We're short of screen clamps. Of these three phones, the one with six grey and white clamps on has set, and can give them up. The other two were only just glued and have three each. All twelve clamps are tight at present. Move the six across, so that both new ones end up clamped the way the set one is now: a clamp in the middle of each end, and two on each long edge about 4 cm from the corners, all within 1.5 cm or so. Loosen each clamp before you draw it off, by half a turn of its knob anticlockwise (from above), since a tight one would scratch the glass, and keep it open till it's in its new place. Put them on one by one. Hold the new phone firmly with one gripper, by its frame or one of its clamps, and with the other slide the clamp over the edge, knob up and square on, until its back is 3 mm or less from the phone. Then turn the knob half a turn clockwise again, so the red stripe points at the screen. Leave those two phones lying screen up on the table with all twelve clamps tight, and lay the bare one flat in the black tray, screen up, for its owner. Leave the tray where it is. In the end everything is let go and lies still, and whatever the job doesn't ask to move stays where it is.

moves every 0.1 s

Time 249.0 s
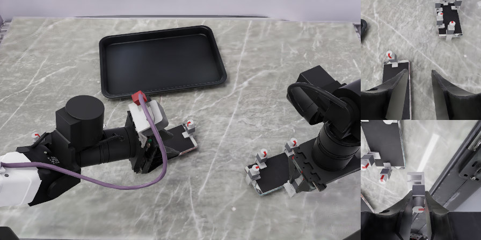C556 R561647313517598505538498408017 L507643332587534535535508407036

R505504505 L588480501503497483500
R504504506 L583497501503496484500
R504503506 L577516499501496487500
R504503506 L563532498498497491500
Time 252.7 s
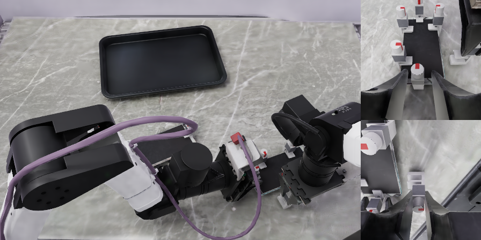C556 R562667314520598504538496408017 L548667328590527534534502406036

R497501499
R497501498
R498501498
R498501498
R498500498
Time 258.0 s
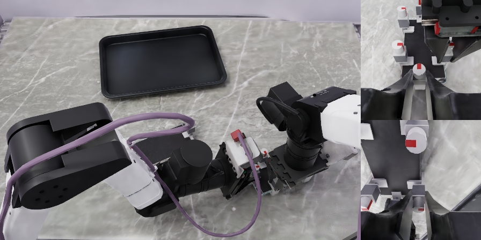C556 R557669323519598503539496408017 L548666329590528533534502406016

R502501501 L499506500
L499505501
L499504500
L499504500
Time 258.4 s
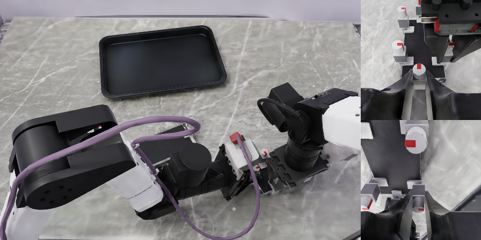C556 R557669323518598504540496408017 L548667329590526534534502406016

L499504500
L499504500
L499504500
L499504500
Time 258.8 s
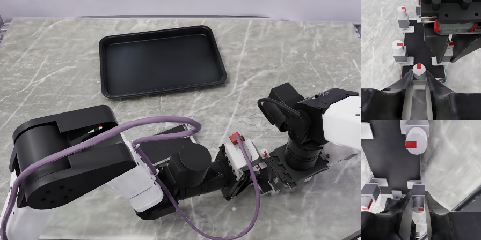C556 R557669323518598504540496408017 L548667329590526534535503406016

L499504500
L499504500
L499504500
R500501500500500499520 L499503500
R500500500500500500520 L500502500500500500490
R500500500500500500518 L500502500500500500521
R498499499 L500501500500500500521
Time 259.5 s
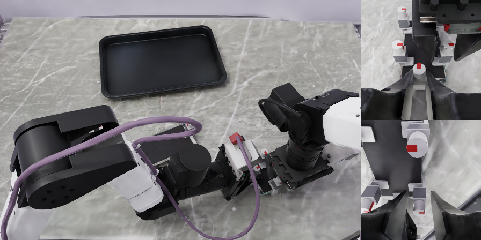C556 R558669323519598505539497408036 L548667329590526534535503406026

R497498498 L499501500499500501519
R497498497 L500495500
R497498498 L501491500
R497498499 L501491501
R497498499 L501491501
R498498498 L501491500
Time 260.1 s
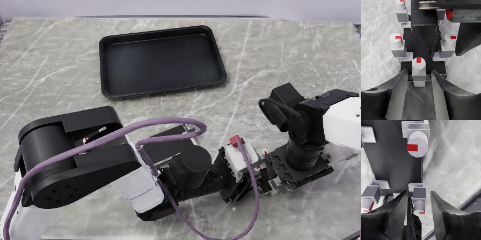C556 R558669323519598505539497408036 L547669329590528534534502406036

R498498497498500500500 L501492500
R501497493496501499500 L501492501
R503495488494501498500 L501492500
R502485487494498499500 L501492500
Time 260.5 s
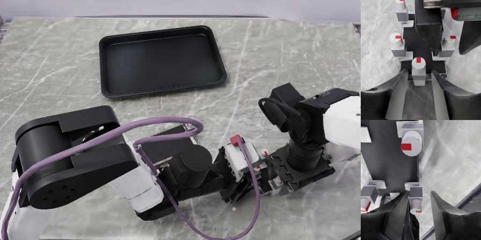C556 R559669322520598503539495408036 L547669328590529534534502406036

R500476487495495499500 L500493500
R494465494497482502500 L492492497500500500500
R490458498499471505500 L485490493
R492465499497454506500 L472483489499500502500
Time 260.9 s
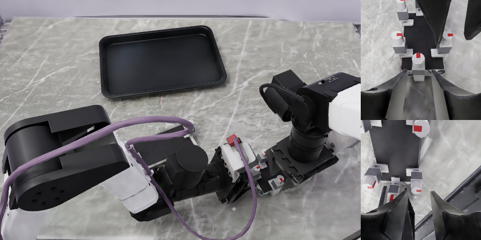C556 R557659322518598504552494415036 L544667327590529534534502406036

R495474497494443505500 L465478487499500502500
R499487494492432504500 L455474482
R501493495491426503500 L449473480499500503500
R501498497492422504500 L453474481500500501500
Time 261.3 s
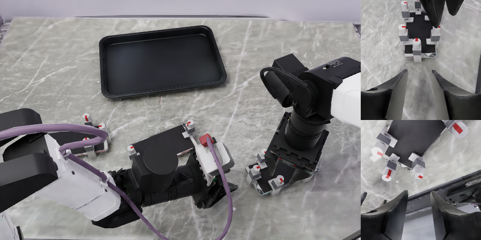C556 R558655321511599506591492459036 L530656320590529534534502406036

R500498500494420505500 L459474484501500500500
R499497502496419506500 L474486492
R498497504498418507500 L483499496499500502500
R495497505500417508500 L492509501498500504500
